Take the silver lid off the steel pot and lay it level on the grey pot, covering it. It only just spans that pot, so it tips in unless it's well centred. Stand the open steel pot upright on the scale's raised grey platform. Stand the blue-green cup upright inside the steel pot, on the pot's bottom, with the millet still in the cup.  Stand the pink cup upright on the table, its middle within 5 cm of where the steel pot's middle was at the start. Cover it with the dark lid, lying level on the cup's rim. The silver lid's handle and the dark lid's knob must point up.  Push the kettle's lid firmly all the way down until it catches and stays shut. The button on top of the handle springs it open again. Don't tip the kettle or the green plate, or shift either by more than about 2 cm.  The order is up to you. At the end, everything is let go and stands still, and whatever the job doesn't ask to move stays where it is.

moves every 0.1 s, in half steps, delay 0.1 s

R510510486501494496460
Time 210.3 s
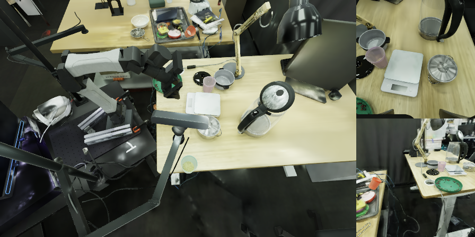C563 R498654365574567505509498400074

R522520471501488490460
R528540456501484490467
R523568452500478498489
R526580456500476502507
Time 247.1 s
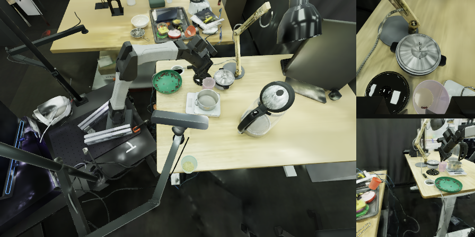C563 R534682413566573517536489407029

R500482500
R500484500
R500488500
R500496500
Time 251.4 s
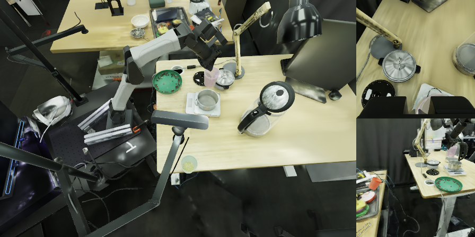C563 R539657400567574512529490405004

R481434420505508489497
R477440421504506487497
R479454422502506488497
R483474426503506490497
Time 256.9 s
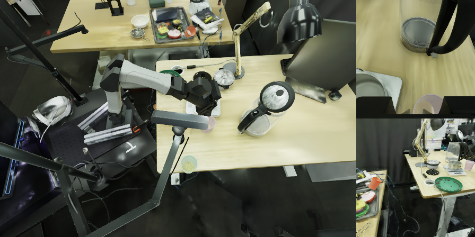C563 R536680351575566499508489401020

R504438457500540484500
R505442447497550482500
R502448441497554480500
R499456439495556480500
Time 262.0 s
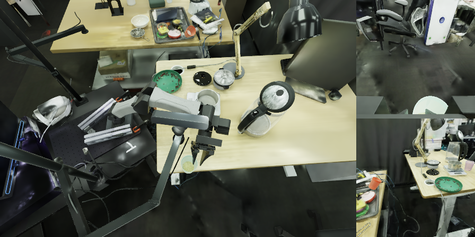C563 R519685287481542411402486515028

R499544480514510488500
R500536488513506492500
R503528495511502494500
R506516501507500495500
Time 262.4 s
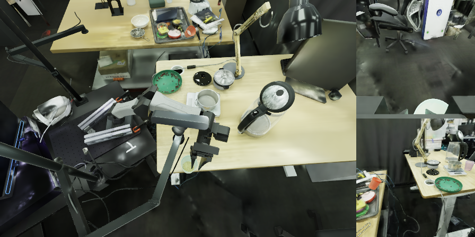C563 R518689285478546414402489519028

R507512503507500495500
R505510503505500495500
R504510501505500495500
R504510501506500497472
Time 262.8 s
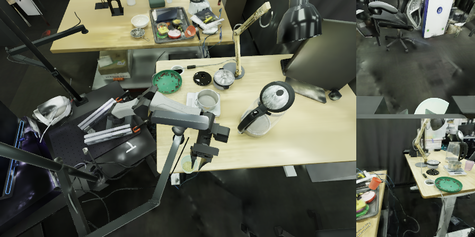C563 R518689285479547414402490518028

R500508500504500499472
R498506500502500500487
R498504498502500500495
R498504498502500500495
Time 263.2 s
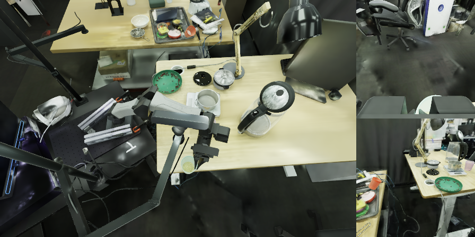C563 R519689285480548415402491518005

R496504501502500502495
R501488510499492508495
R507472517496484515495
R511460535494478515495
R511452551494474513495
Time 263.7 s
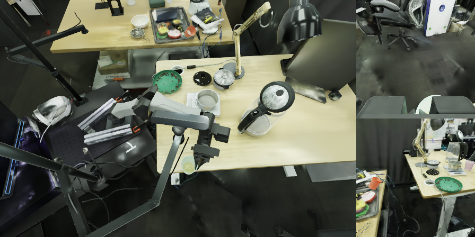C563 R519689285481548415402490516005

R512444573493470511495
R516436583495468505495
R516426585494466501495
R511420579494466499495
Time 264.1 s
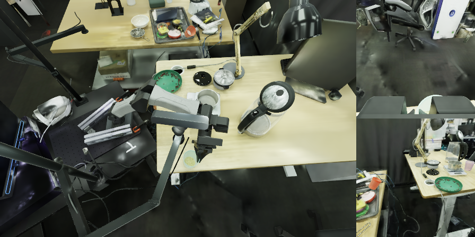C563 R522688294491547412401486503005

R507418578494466501495
R507422580494464503495
R508424582496460503495
R506422582496456503495
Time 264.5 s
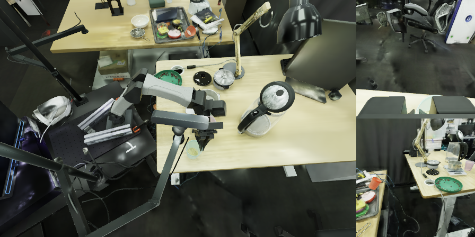C563 R526681307509547412402489484005

R502418583497452505495
R502416583495450505495
R500418585495446507495
R500424585495446507495
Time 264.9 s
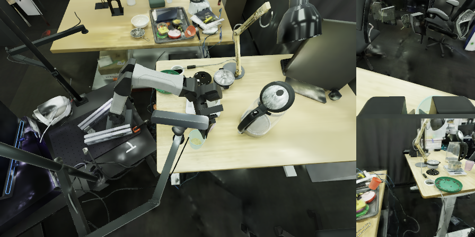C563 R529672319531547417408491461005

R498432587495444507495
R500436587495444507495
R501440591493444507495
R503442592493444505495
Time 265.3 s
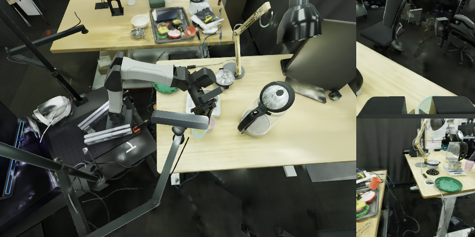C563 R531665330549548427420491441005

R501446593494444503495
R499450593494444503495
R501454595494444501495
R502458597494444501495
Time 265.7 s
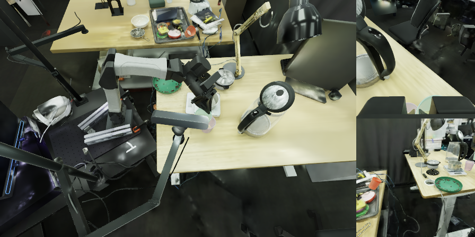C563 R535660345568548445442490419005

R500466599494444501495
R500470601496444501495
R500476601496444499495
R500480601495446497495
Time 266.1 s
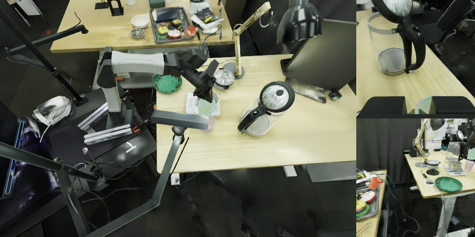C563 R538659359580549465465491407005

R500486599495446497495
R498490599496446499495
R498494599496448499495
R500500599495448497495
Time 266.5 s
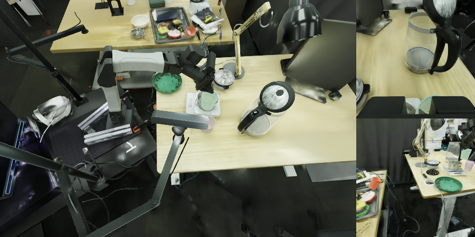C563 R540660373586549487490492401005

R500516597494450499495
R499532593494452501495
R498556569492464503495
R495576547493476505495
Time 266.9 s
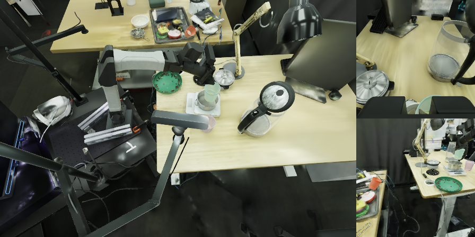C563 R542662385589545507511493401005

R490584526491486507495
R488574518493492507495
R490558514493494505495
R492542513494496501495
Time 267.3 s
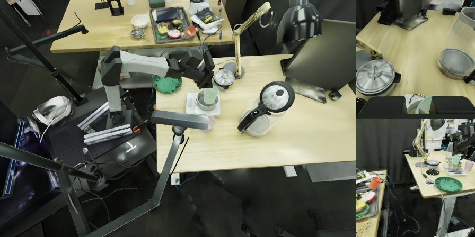C563 R542673387587547510516493401005

R492534511494496501495
R490532512492496503495
R490530512492496503495
R492528511494496501495
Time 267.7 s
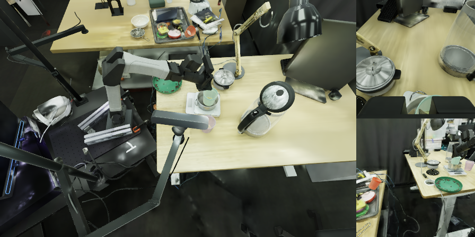C563 R542677387587547511516493402005

R492528511494496501495
R492530511494496503495
R492526511492496503495
R492520511494498503495
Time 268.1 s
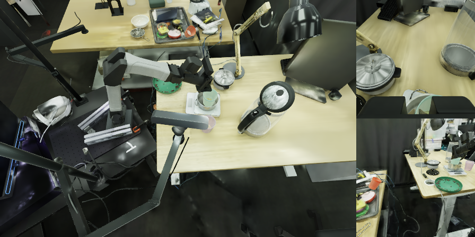C563 R542680387587548511516493402005

R491512509494498501495
R491508509494498501495
R491508509494498501495
R491508509494498501495
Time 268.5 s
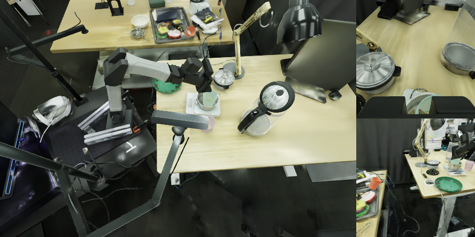C563 R542681388587548511517493402005

R491506509494498501495
R495502505
hold
R499500496
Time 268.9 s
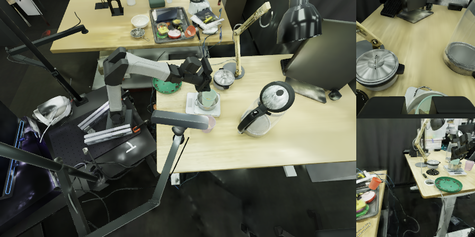C563 R541682389587548512519491402005

R499500496
R499500496
R499500496
hold
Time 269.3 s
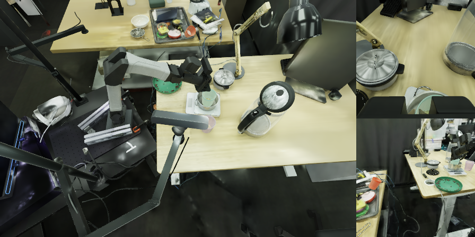C563 R541682389587548512518490402005

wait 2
R500500498500500500515
R500500498500500500515
R500498498500500500514
R500494500
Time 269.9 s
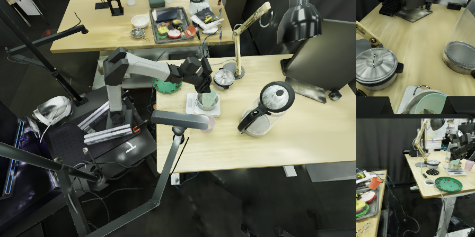C563 R540683389587549511518490402022

R500474500503500493500
R498454500505500489500
R496426499506500485500
R494400499507500479500
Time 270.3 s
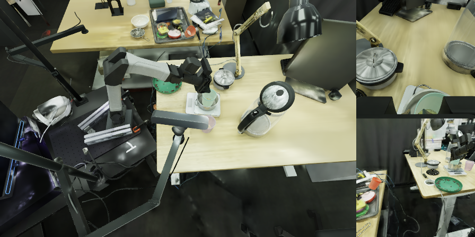C563 R540681389587548511518490402020

R492390503507498481500
R491396509506498487500
R485424535506492497500
R482432561506486499500
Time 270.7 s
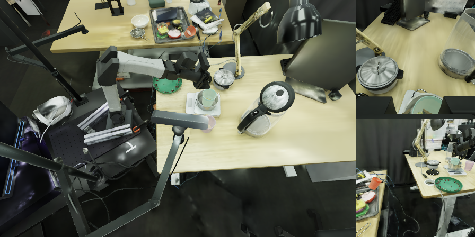C563 R538673389588546512518490402020

R477442582508482499500
R476446586510482501500
R476458584510482503500
R478468584511480505500
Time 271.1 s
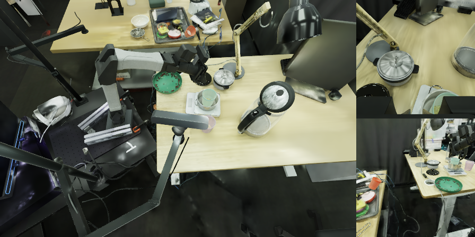C563 R532672400583552519528490404020

R480482586511480505531
R480496588511478507531
R482516585509476509517
R482532583510474511500
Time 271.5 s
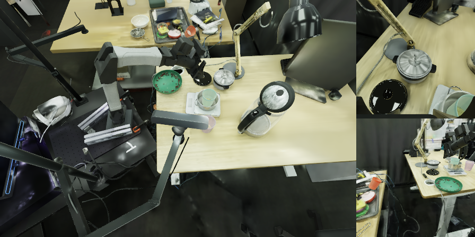C563 R528672410580554526536492407052

R487540579510474511500
R491542576509476509500
R494530559507480507500
R501532548507484507500
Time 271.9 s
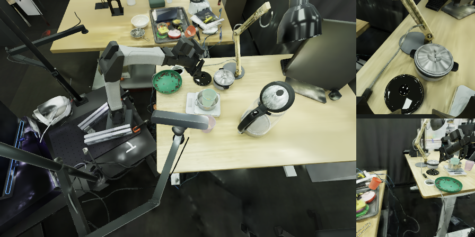C563 R525680420573558536547496412050

R508528541507488503500
R514528540506490501500
R509524537505490503500
R509520533505492503500
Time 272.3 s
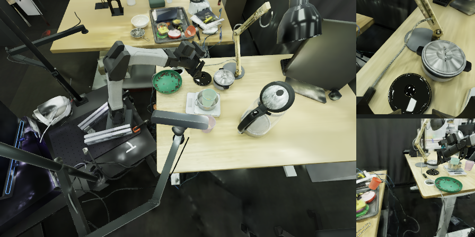C563 R526685423571559538549497413050

R512510531506492501500
R516502530508494497500
R516498530508494497500
R516500528508494499500
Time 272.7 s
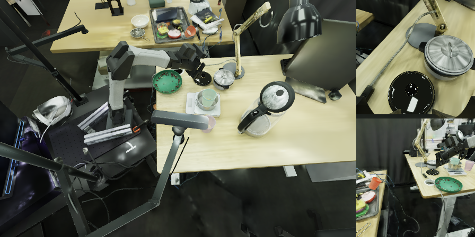C563 R527690424570560538549497413050

R516502528506494499500
R516496528506494499500
R514486526508494497500
R512480527508494497500
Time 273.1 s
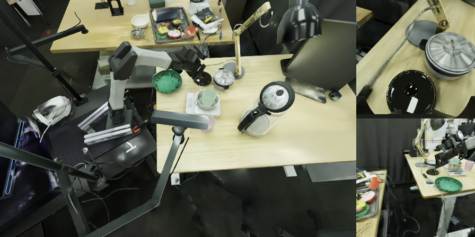C563 R528693425570561538550497413050

R512480525508494497500
R512480525508494497500
R510482525508494497500
R507486519506496497500
R502494514
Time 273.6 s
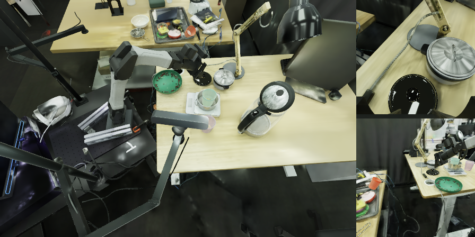C563 R529690427570559540551498414050

R501500508
hold
hold
hold
